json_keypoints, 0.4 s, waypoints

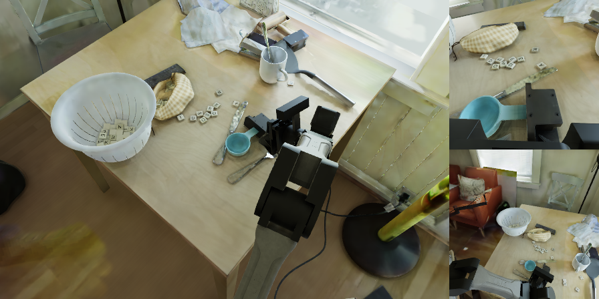R 520 -187 31, 73 53 -43, 52 -84 -16, 35. Camera 6 -5 819, 53 -6 -85, -12 -99 0
{"arm": {"points": [432.5, -250.9, 82.1, 505.8, -163.7, 35.2, 534.6, -210.1, 26.6]}}

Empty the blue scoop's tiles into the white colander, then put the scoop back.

{"arm": {"points": [393.2, -262.9, 143.8, 474.5, -182.9, 97.4, 500.6, -231.4, 92.5]}}
